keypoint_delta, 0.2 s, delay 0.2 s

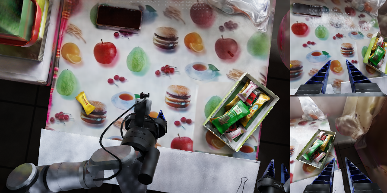R 422 940 -176, 28 59 76, 94 1 -35, 33. L 23 938 -6, 24 80 55, 97 -19 -14, 49. Camera 1084, 0 100 4, 100 0 0

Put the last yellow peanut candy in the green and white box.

R500500500496500502504500498 L465511505468509512475502490
